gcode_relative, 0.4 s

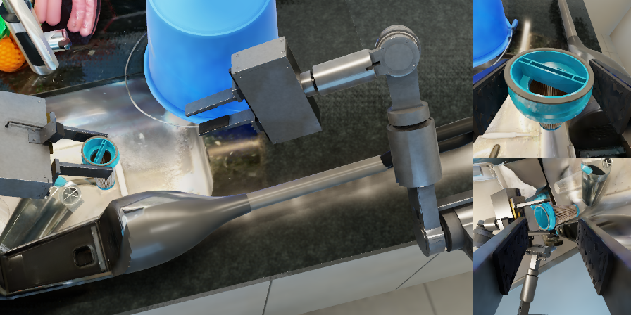R 521 -19 360, 9 92 -38, -38 -32 -87, 38. L 517 149 316, -12 -83 -54, -98 0 21, 59. Camera 78 32 1266, 37 -9 -92, -24 -97 0

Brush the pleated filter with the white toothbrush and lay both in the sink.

T1 G91 G1 X0.0 Y0.0 Z0.0 A0.0 B0.0 C0.0 S37.8
T2 G91 G1 X-0.3 Y1.3 Z-4.9 A0.8 B0.2 C-0.3 S18.1
